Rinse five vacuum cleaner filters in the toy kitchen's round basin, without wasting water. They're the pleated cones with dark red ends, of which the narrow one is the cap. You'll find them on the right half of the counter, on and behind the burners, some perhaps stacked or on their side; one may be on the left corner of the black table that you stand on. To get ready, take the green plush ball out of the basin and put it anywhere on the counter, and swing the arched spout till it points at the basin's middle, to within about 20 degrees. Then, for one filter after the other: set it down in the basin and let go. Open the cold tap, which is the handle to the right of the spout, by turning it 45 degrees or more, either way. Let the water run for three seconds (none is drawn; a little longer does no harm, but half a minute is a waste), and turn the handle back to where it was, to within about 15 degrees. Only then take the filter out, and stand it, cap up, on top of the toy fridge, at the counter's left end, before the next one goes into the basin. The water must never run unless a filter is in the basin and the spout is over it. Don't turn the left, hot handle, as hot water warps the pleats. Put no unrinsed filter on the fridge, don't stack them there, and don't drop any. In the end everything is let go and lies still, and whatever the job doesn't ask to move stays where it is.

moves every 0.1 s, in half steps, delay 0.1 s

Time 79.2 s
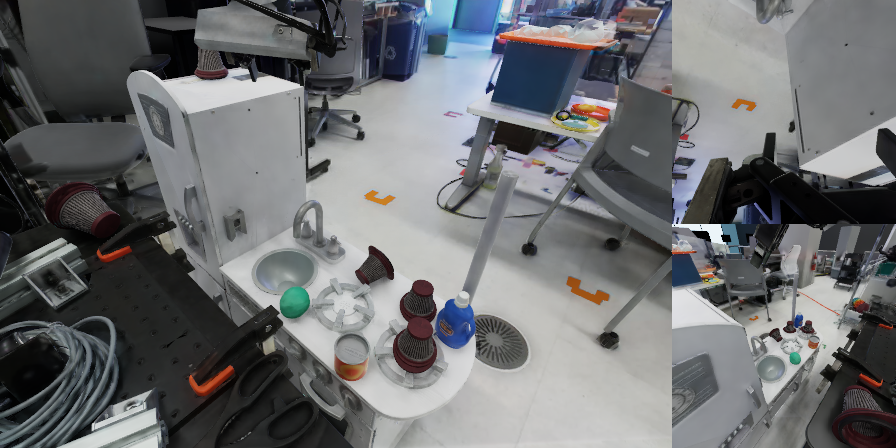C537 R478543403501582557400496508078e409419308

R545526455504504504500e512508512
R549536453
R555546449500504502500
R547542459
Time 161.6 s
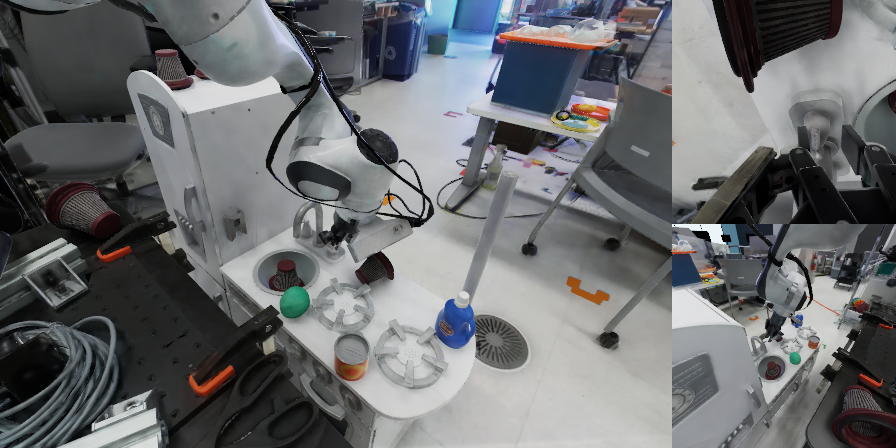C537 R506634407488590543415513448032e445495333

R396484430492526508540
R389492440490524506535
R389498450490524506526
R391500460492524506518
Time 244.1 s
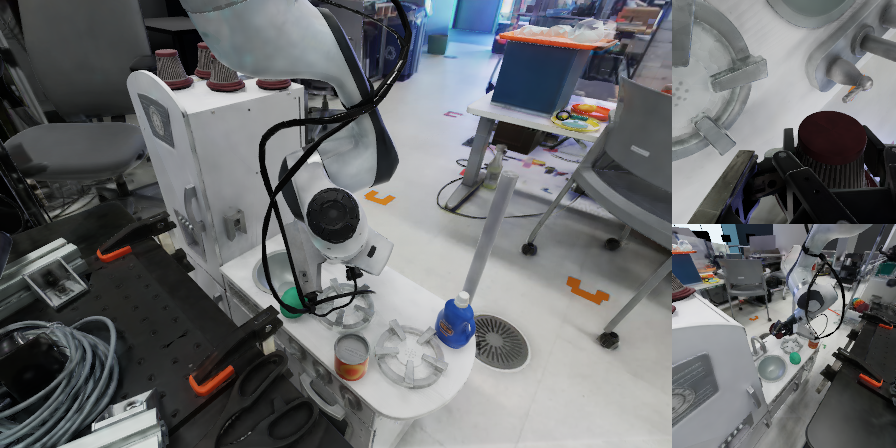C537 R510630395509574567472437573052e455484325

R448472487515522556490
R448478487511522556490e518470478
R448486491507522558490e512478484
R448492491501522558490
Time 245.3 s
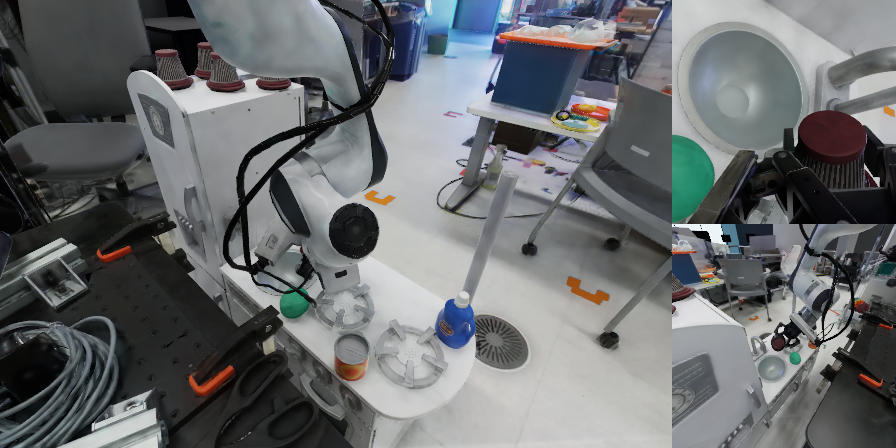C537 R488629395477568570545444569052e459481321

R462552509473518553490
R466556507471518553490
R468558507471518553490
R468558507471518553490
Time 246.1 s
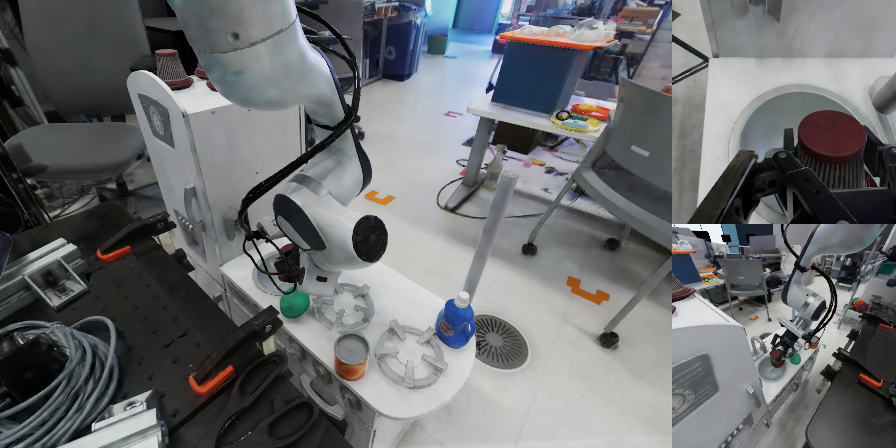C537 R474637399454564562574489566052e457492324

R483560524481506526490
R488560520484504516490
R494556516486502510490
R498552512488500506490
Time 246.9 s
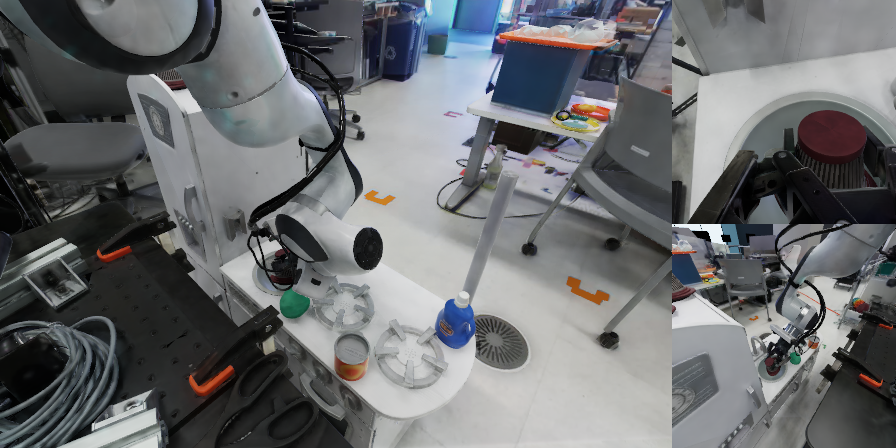C537 R470645405449561561577501564052e453506325

R496540502488498504490
R494542502488498504490
R496538498488498504490
R498532494490500504490
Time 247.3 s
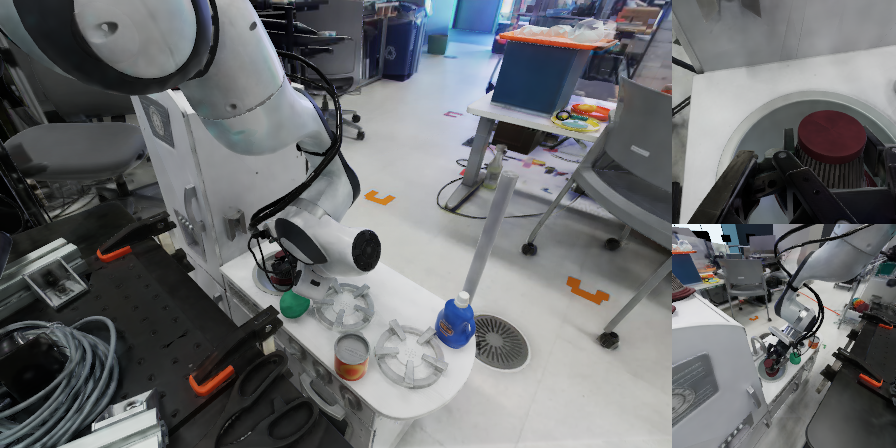C537 R470648407449561560577501564052e452509325

R500528492490500504490
R500524490490500504490
R502522492490500504490
R502522492490500504490
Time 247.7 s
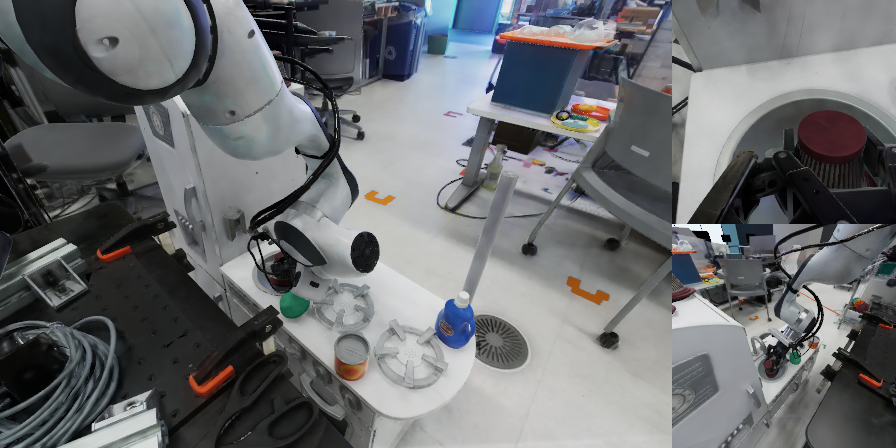C537 R470649407449561560577501564052e452511325

R500518492490500504490
R498514496492500504490
R498508498494500504490
hold
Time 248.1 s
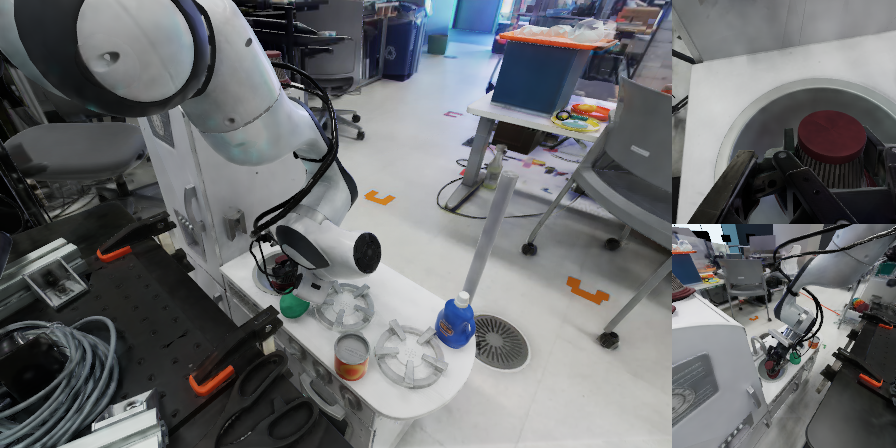C537 R470651406448563558577505564052e451513324

hold
hold
hold
hold
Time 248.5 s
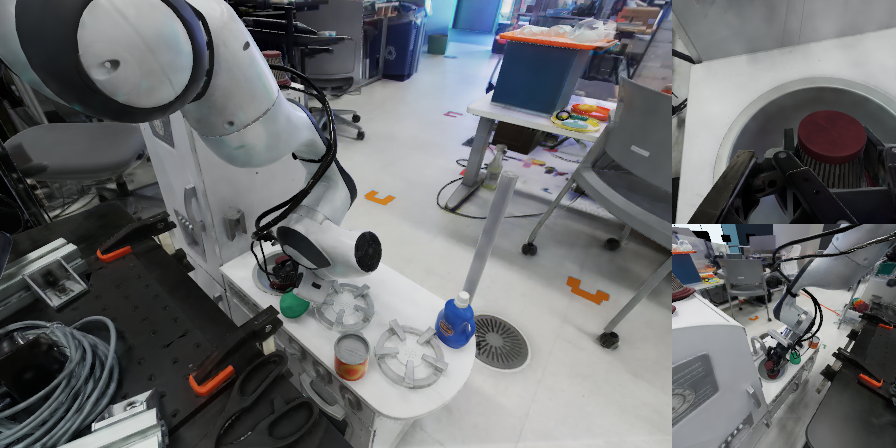C537 R470652406447563557577506564051e451514324

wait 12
R498502500
R498508500
R498508500
R498510500
R498510500502500500522
R498508502502500500522
R500508502502500500522
R502508502502500498514
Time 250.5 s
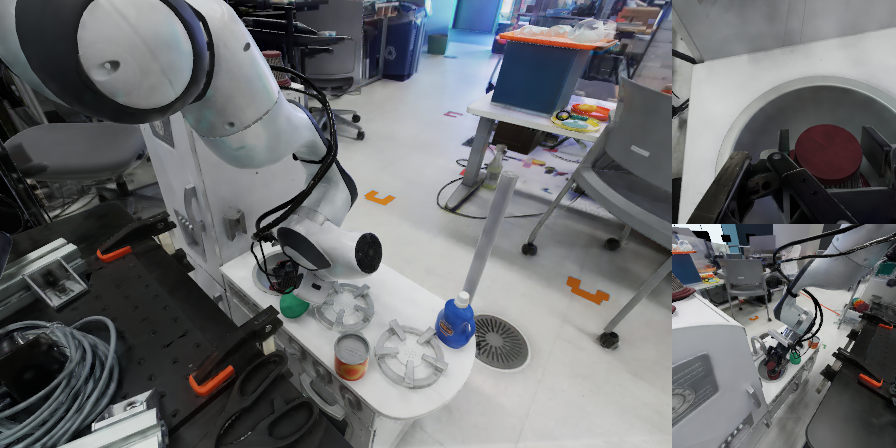C537 R470652406447563557577507564063e451514324

R502508502500500498505
R500510502
R500508502
R502508504
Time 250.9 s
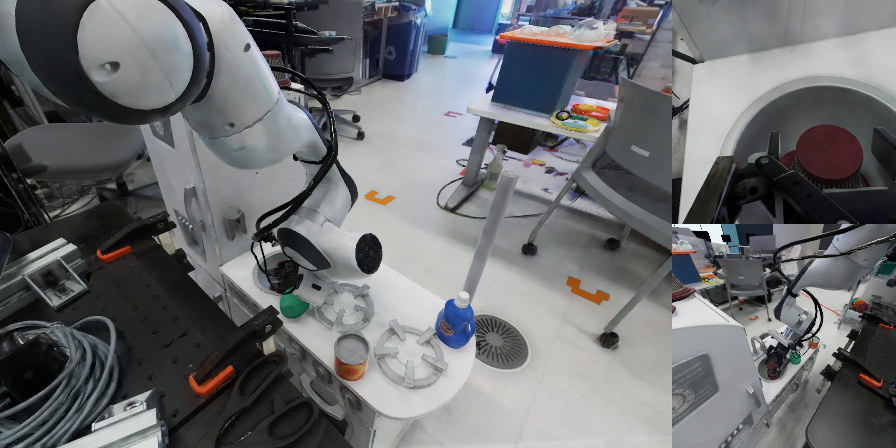C537 R470652406447563557577507564072e451515324

R502506504
R502504504
hold
hold
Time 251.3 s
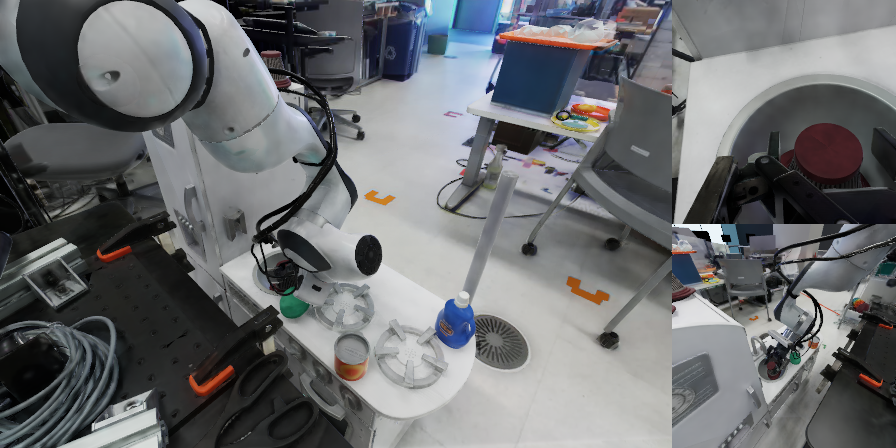C537 R470653406447563557577506564072e450516324

R510482490
R520462480
R537428459500500498500
R551394441502498496500
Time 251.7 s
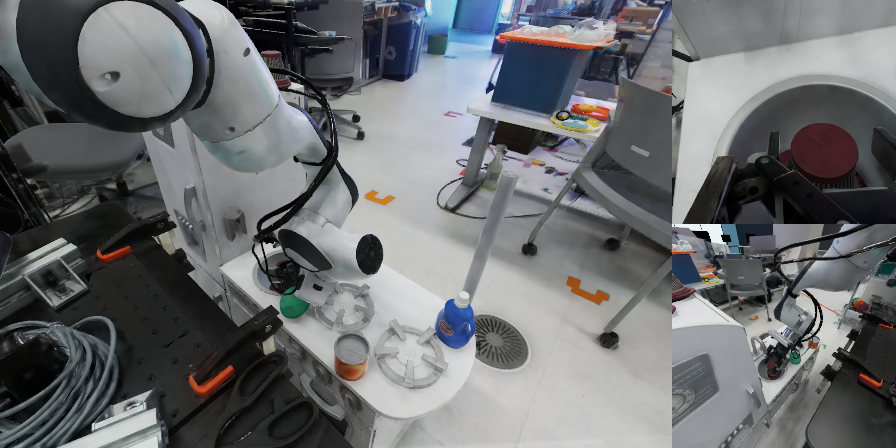C537 R471652406448563558577506564072e451514324

R549392439508490484460
R537400443515482476460
R519422454519476468461
R507442460521476464471
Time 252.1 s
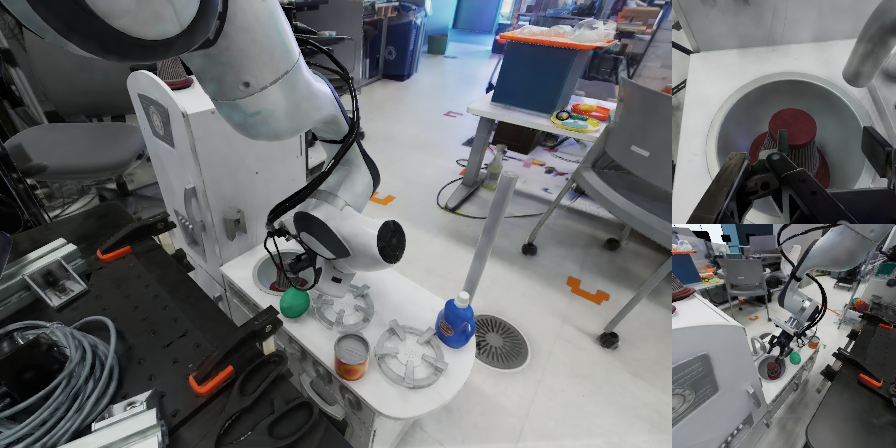C537 R481641402451564559574494567055e456503323

R503460468521476460480
R505466474521478458489
R508468480521478458500
R512468482521478456500
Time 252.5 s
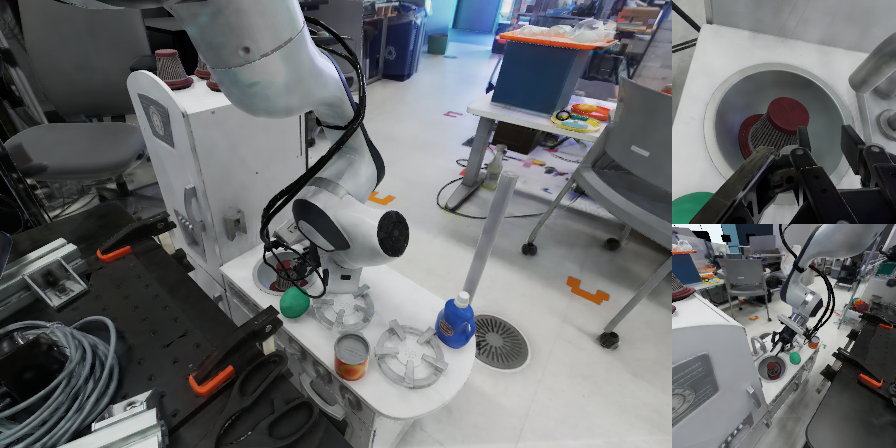C537 R483637399455566560560473575030e457495324

R514466484521478456500
R516466484519478456500
R516466484519478454500
R516466482517478454500
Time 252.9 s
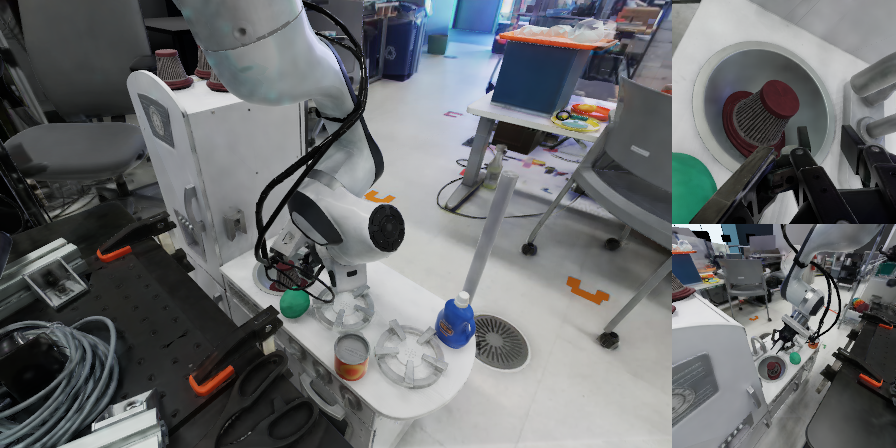C537 R486635399462569562542453578030e457491324

R516466482517478454500
R516466480515476454500
R516466480513474454500
R516468480511474454500
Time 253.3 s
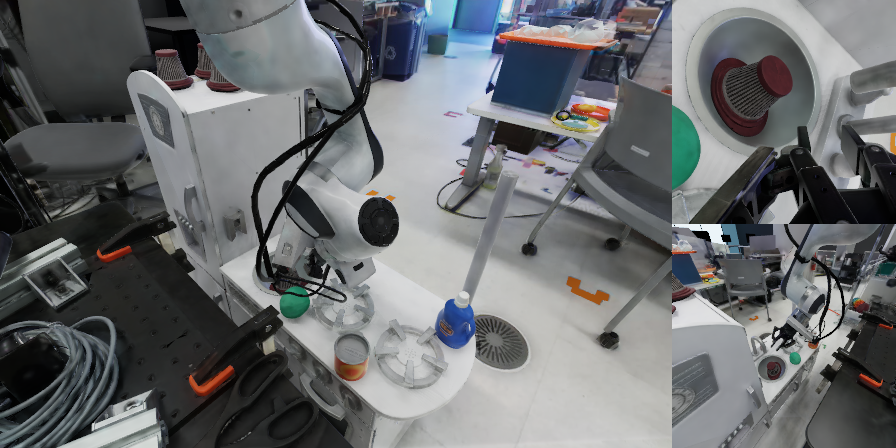C537 R489633399469571564519439577030e457488324

R516468482509474454500
R514470482509472454500
R512472484507470456500
R512472484507470456500e484458510
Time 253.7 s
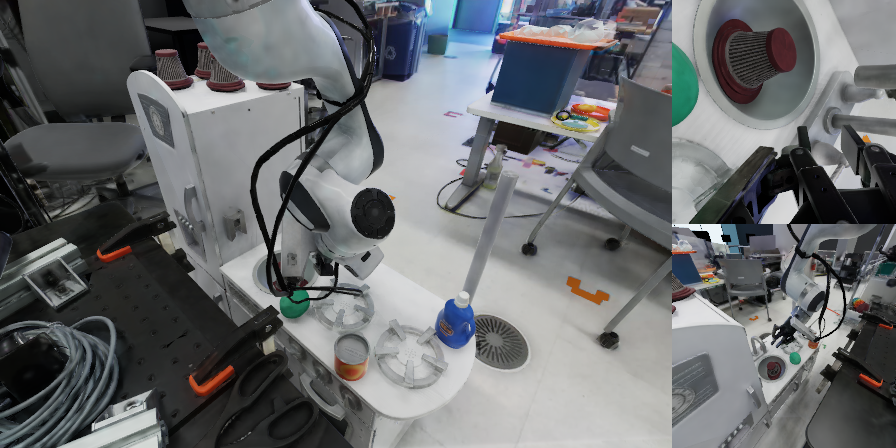C537 R492631398475573564492433573030e457485324

R512474484505468456500
R512476484503468456500
R512480484501466454500
R512480486501464456500
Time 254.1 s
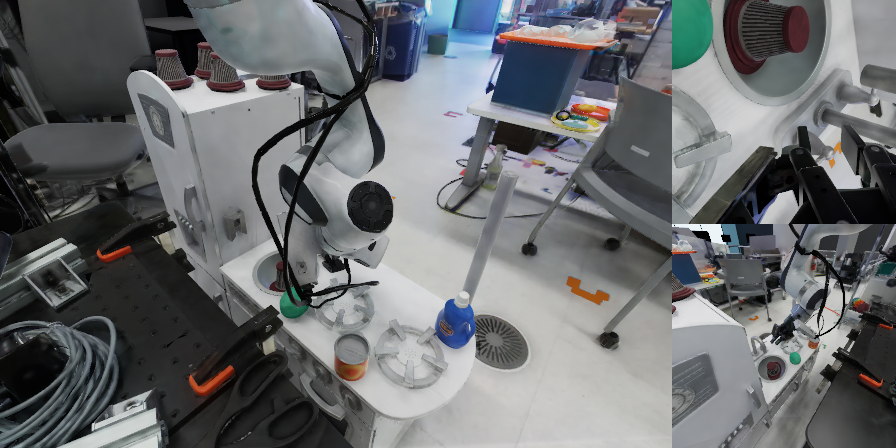C537 R495630399479574564467433566030e456483325

R512482486501464456500
R514482486501464456500
R516484488501462456500
R518484492501462458500
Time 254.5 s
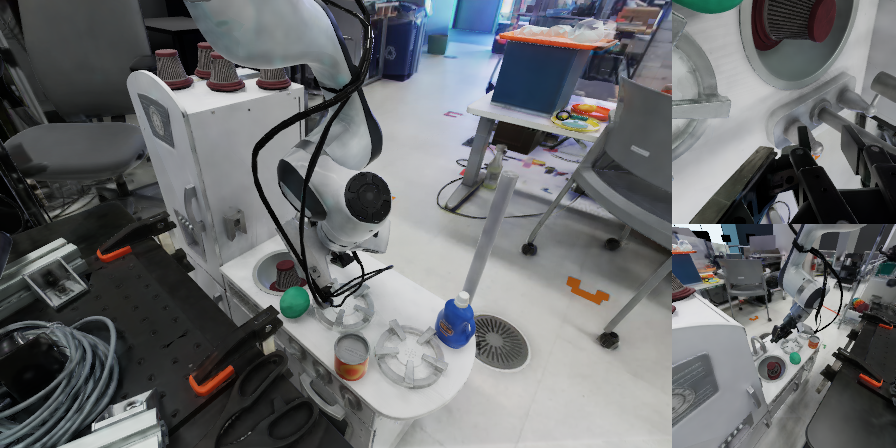C537 R496629399482576563442440555030e455483326

R518486494499462458500
R520488498499460458500
R520490498499460458500
R520492500497458458500
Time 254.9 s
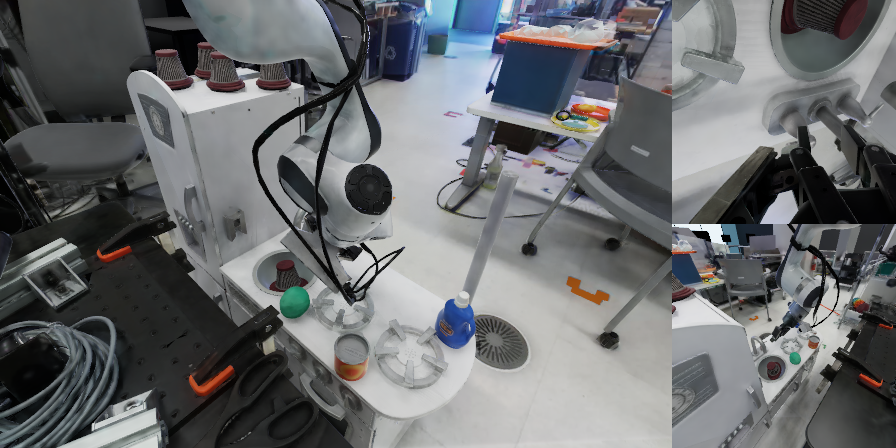C537 R498628400484577562422452540030e454482327

R520496500497456460500
R520500500495456460500
R520504502495456460500
R520508502495454460500
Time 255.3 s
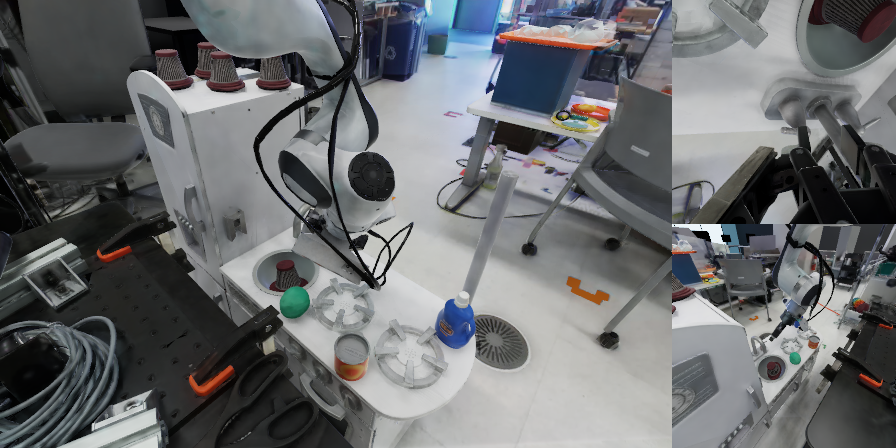C537 R500627402484579559408466521030e452483329

R518510504493454460500
R520512504493454462500
R520512506493454462500
R522512508493452464500
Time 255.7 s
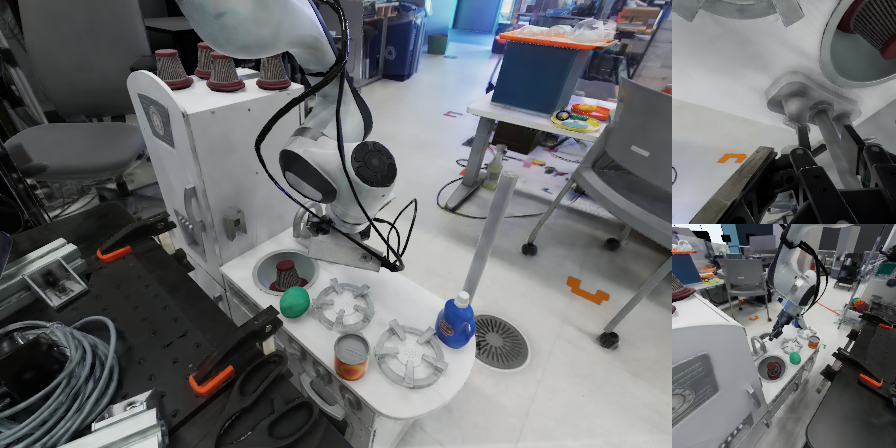C537 R501628404484582555402482499030e450484330

R522512508495450466500
R522512508495450468500
R520514510497450470500
R518514512497448470500
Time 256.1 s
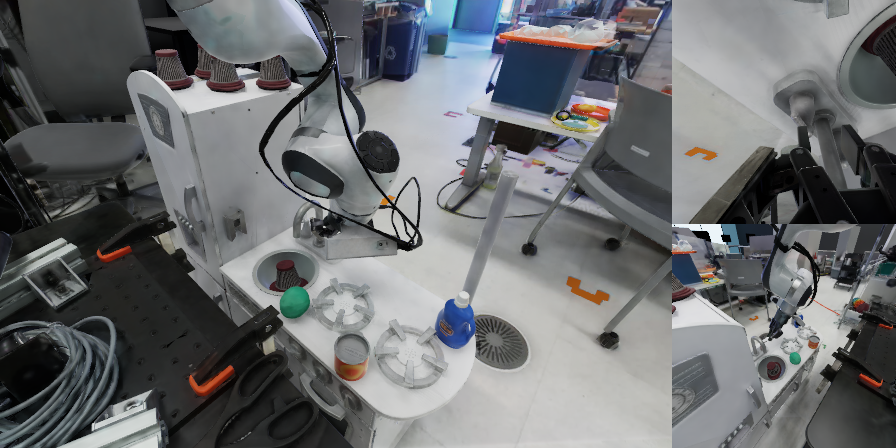C537 R503629406484585550403496476030e448488332

R516518516497448472500e480542512
R514520518499448474500
R510528520500456478500
R506532520500466484500
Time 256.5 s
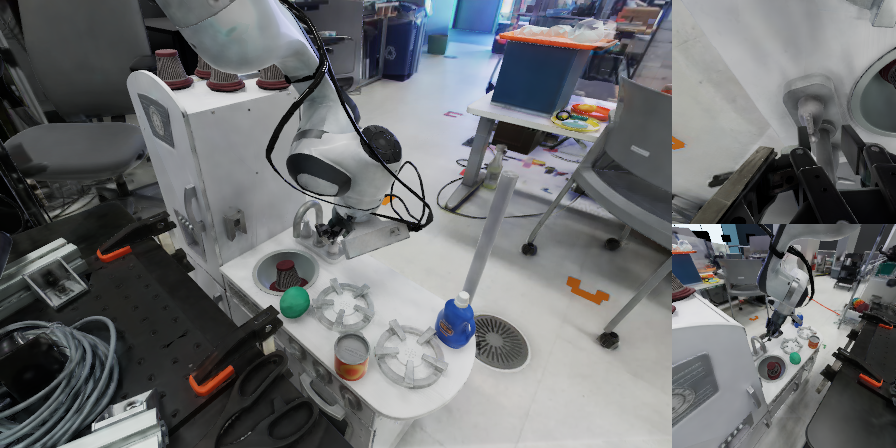C537 R505631408484588545412508453030e446493333

R504532518500474488500
R504530514500482492500
R504524512500488494500
R504520512500492496500
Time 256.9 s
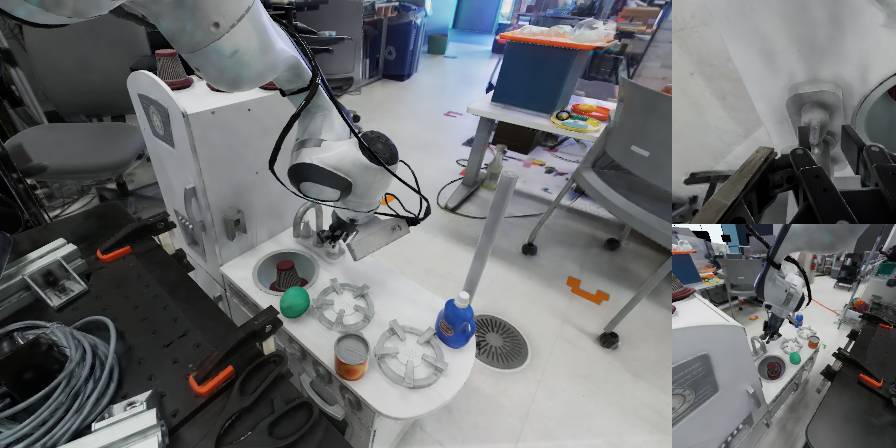C537 R505636411484589543418513444030e445499333

R504516510500494498500
R504514510
R502512508
R504508506
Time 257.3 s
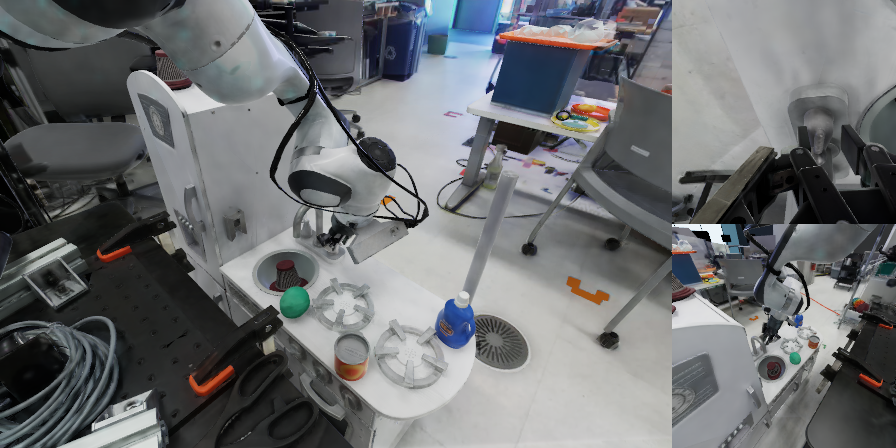C537 R505639412484589543420514442030e445503333

R504504504
R504500502
R504496500
R504496498
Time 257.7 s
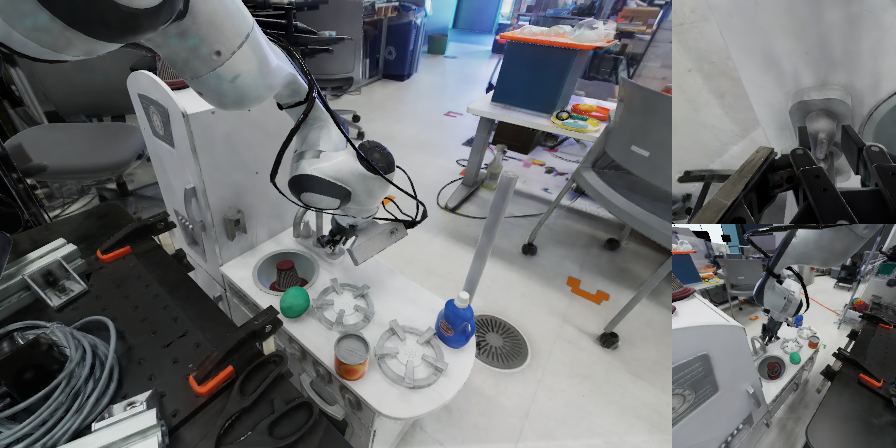C537 R505640413484589543420515441030e445506332

R504496498
R502496498
hold
hold
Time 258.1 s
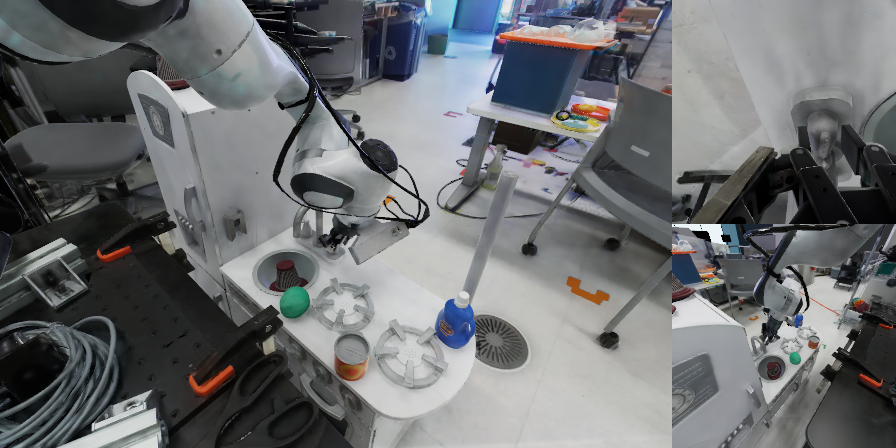C537 R505640413484589543420514441030e444506332

hold
hold
hold
hold
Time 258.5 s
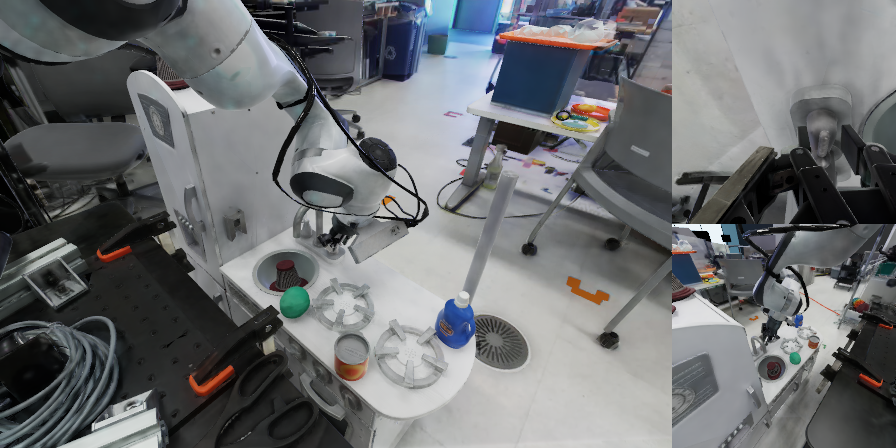C537 R505640413484589542420514441030e444506332

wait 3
R500498500500500500470
R500500500500500500470
R500500500500500500473
R500500500500500500483
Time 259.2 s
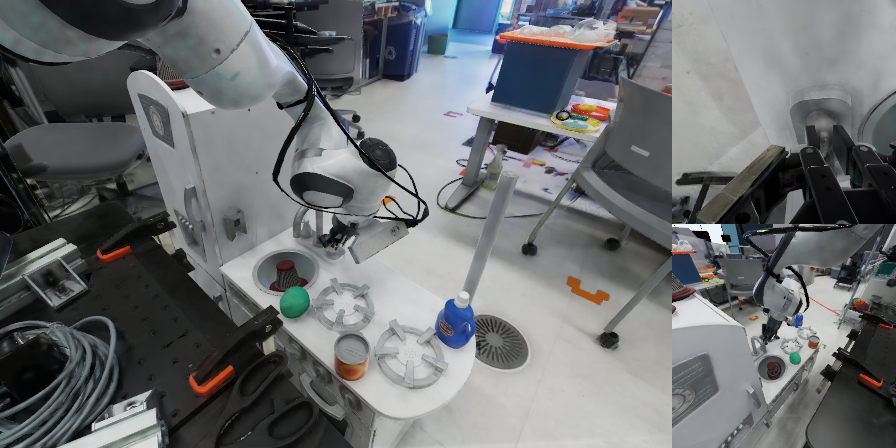C537 R505640413484589542420514441013e444506332

R500500498500500500491
R500500498500500500491
R500500498500500500491
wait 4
R498500498498508504491
R496500498498514508491
R494500496496528514491
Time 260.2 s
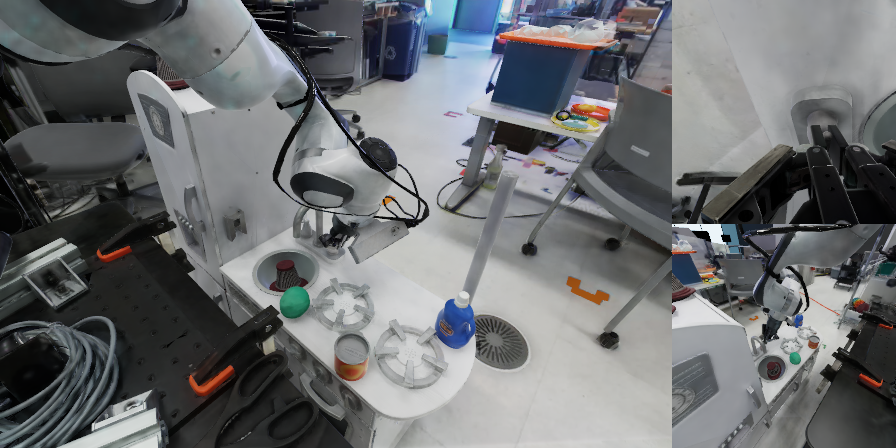C537 R505640413484589542419513442009e444506332

R492500494494536518491
R490500494492544522491
R488500492490548522492
R486500492491550524491
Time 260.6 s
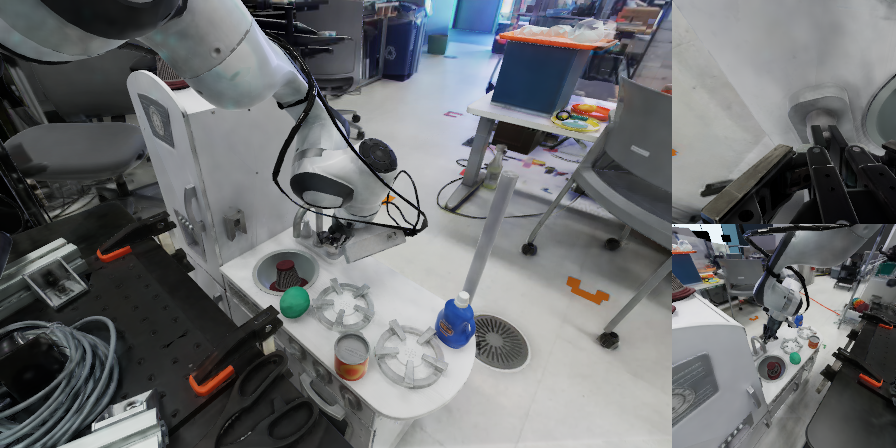C537 R505640413484589543412506453009e444506332

R486500494491552524491
R486500494491552524491
R486500494488552522491
R486500496488552522491
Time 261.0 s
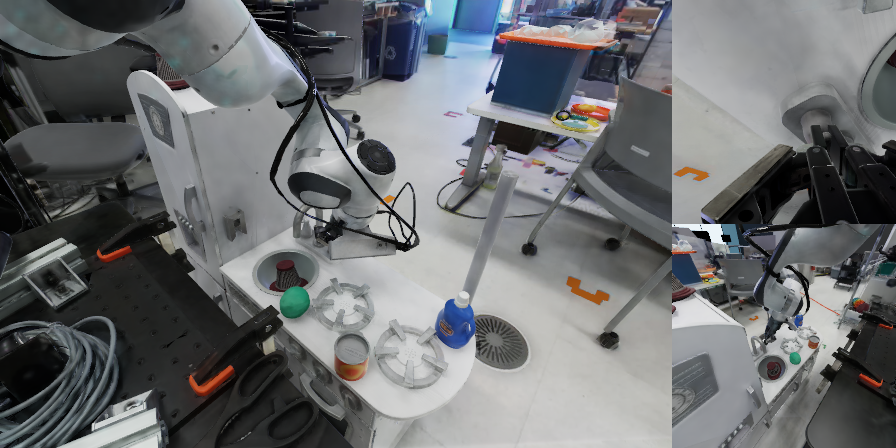C537 R503640412483589543403492479009e444505333

R486498496488552522491
R486498498490552522491
R486498498490552522491
R484498500490552522491
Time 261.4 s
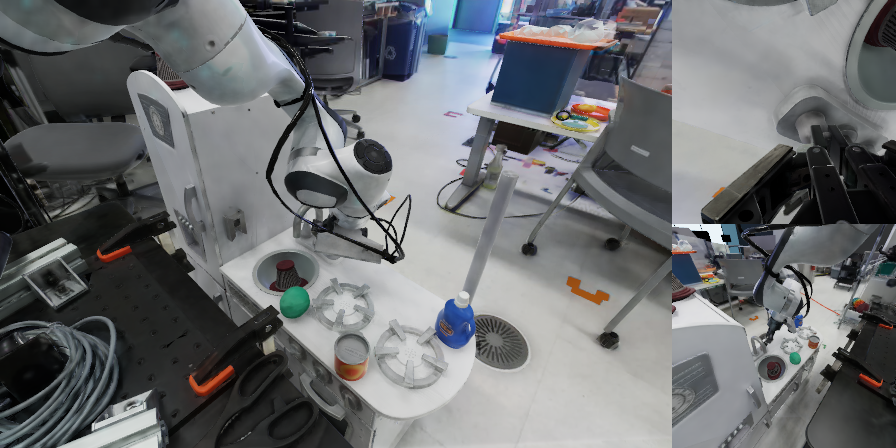C537 R502640412483589543402480503009e443504334

R484498500488552522491
R486498500488552522491e496486506
R486498502490550520491e496486504
R488498502492542518491
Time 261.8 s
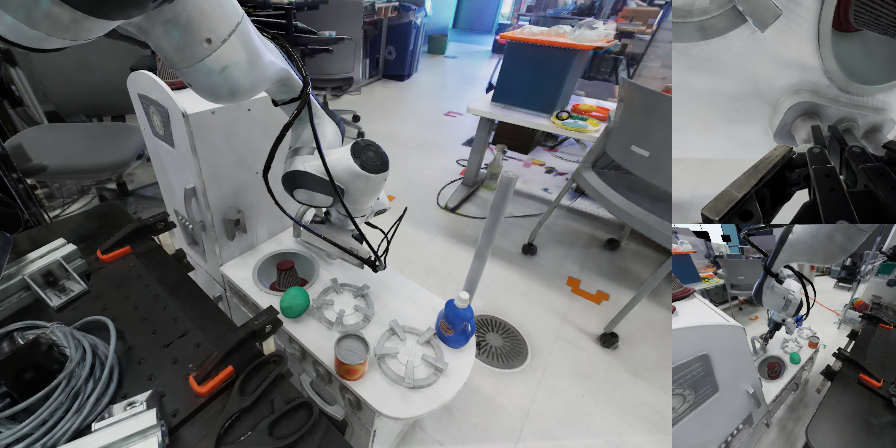C537 R500640412483589543409469528009e442503334

R488498502492536514491
R492498502494524508491
R494498500496516504491
R494498500498510500491
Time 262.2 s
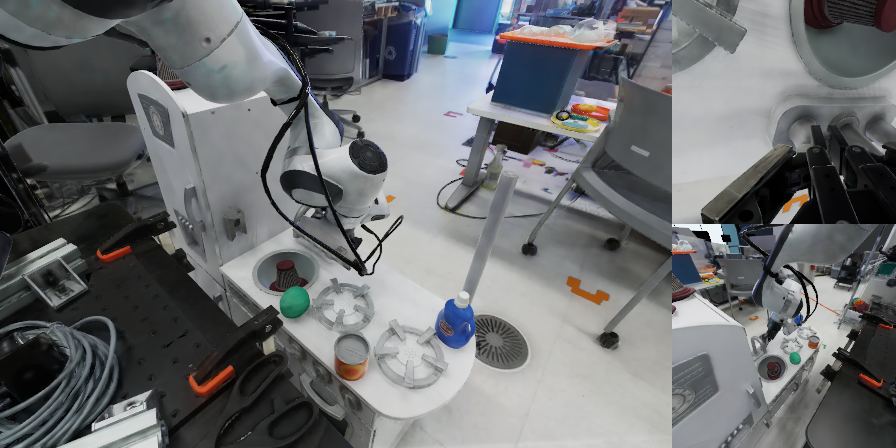C537 R499640412482589543417463542009e442503335

R496498500498506498491
R496498500498506498491
R496498500
R496498500
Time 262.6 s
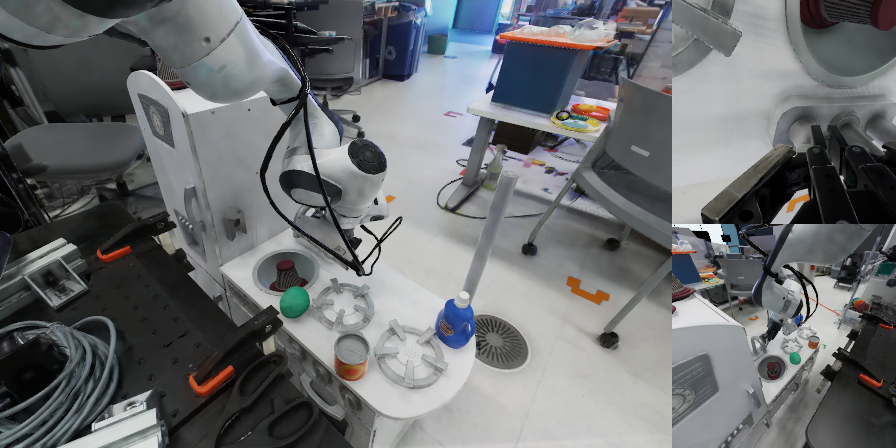C537 R499640412483589543418463544009e442502335

R496498500
R496498500
R496498500
R496498500
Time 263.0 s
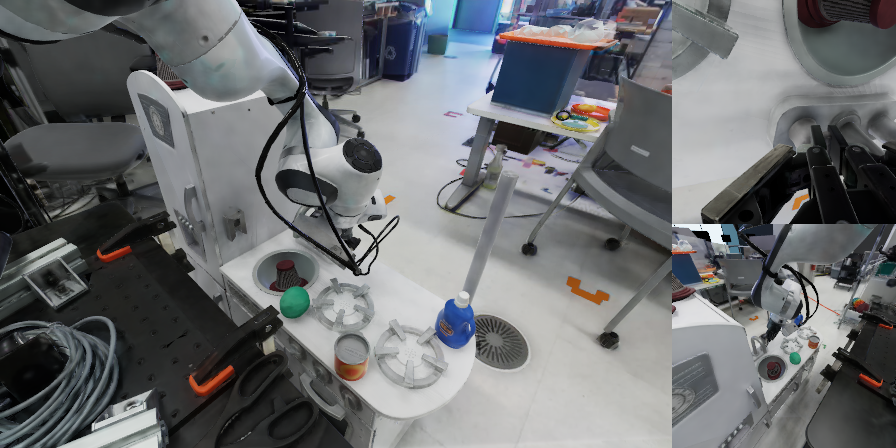C537 R499640412485589543419464546009e442502335

R496498500
R496498500
R496498500
R496498500
R496498500
R496498500
R496498500
R496498498
R496498500
R496498498
R496498500
R496498500
R496498500
R496498498
R496498498
R496498498
R496498500
R496498500
R496498498
R496498500
R496498500
R496498500
R496498500
R496498500
R496498500
R496498498
R496498498
R496498500
R498498498502490498491
R500498498502482494491
R502498496506468488491
R506498496508458482491
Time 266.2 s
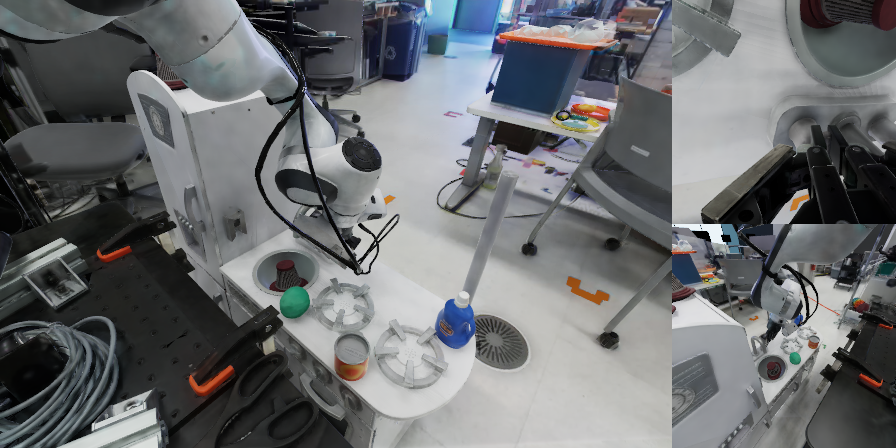C537 R499640412485589542418465544009e441502335

R508498496510450478491
R510498496512444478491
R512498496511442476491
R512498498514442478491
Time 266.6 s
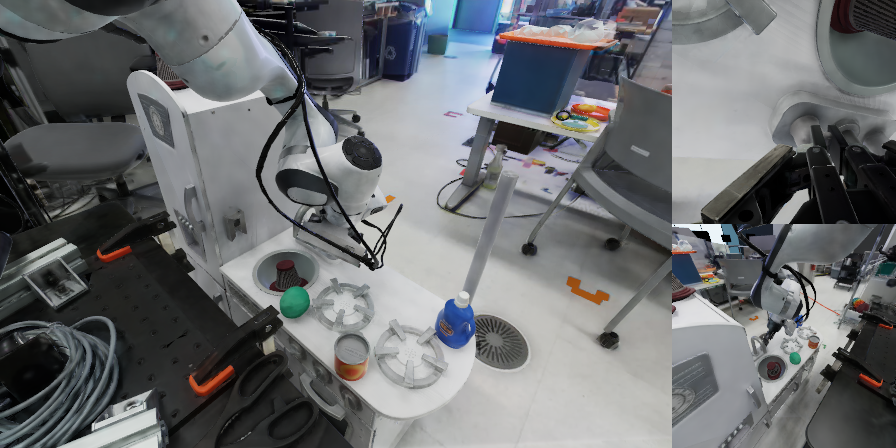C537 R500640412486590541406474524009e442502335

R512498498514442478491
R514500500513440476491
R514500502513440476491
R514500502513440476491
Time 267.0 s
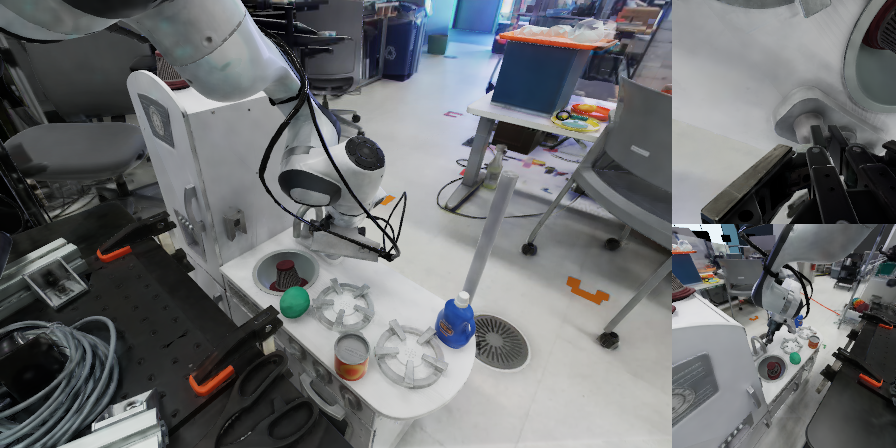C537 R502640411486590541401485498009e443502334

R512500504514440478491
R512500506514440478491
R512500506514440478491
R512500508514440478491
